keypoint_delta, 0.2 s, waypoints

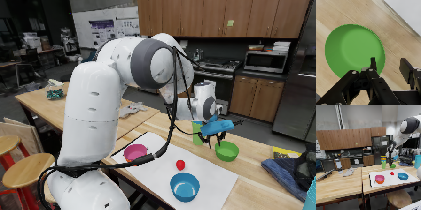R 264 570 688, 25 97 -1, -97 25 0, 42. Camera 647, -2 43 90, 100 4 0

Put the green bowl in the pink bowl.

R507525500508496505500501503
